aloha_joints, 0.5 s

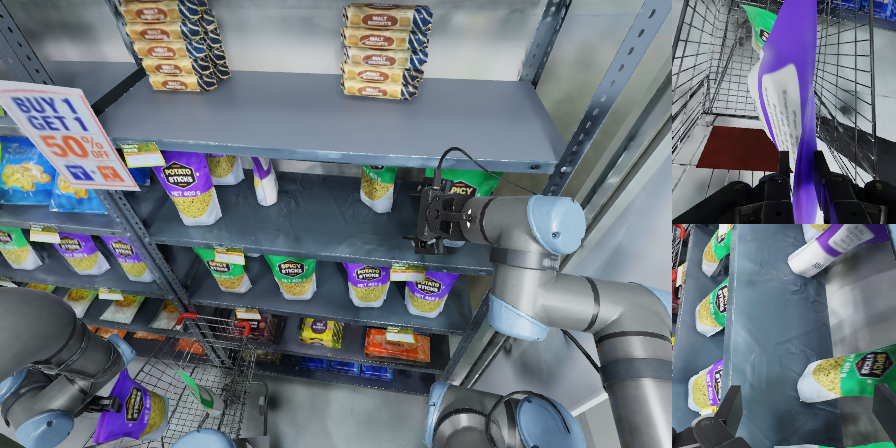R joints 72 -136 132 -128 -52 -93, 374 -116 292, 69 42 -59, 70 -18 69, 88. L joints 140 -66 134 -154 -101 54, 194 662 -181, 10 -19 -98, -8 -98 18, 18. Camera -115 59 801, 69 -3 -73, -8 -100 -3
[2.440, -1.157, 2.342, -2.684, -1.770, 0.935, 0.20, 1.265, -2.375, 2.307, -2.230, -0.915, -1.630, 1.00]

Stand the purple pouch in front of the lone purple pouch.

[2.117, -1.575, 2.299, -2.183, -1.718, 1.146, 0.00, 1.406, -2.271, 2.472, -2.737, -0.794, -2.196, 1.00]
